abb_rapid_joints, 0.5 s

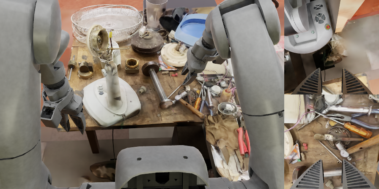R joints 91 18 159 -96 -65 -28 -41, 592 -188 133, 24 17 -96, -97 2 -24, 43. L joints -115 -12 -174 -124 20 -36 28, 351 244 136, 0 -4 -100, 24 97 -4, 46. Camera -121 36 868, 65 -4 -76, -4 -100 1
T_ROB_R: MoveAbsJ [91.4,18.0,159.4,-96.5,-65.2,-28.4,-40.8], vmax, fine, tool0;
T_ROB_R: g_MoveTo 43.1;
T_ROB_L: MoveAbsJ [-114.8,-11.8,-173.8,-123.8,20.2,-35.7,28.0], vmax, fine, tool0;
T_ROB_L: g_MoveTo 46.3;

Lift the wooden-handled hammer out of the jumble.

T_ROB_R: g_MoveTo 44.2;
T_ROB_L: MoveAbsJ [-118.0,-17.3,-175.4,-123.7,35.8,-25.1,43.6], vmax, fine, tool0;
T_ROB_L: g_MoveTo 41.7;
